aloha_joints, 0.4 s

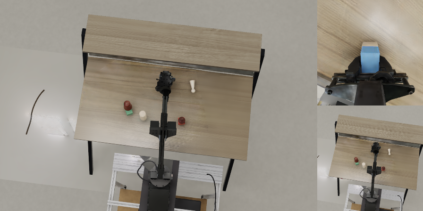R joints 1 34 -13 -1 69 -32, 413 2 49, -2 -1 -100, -52 86 0, 27. Camera -116 0 2019, 22 1 -98, 6 -100 0
[0.024, 0.595, -0.230, -0.020, 1.209, -0.560, 0.54]

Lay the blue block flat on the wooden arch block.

[0.026, 0.604, -0.232, -0.019, 1.207, -0.564, 0.33]
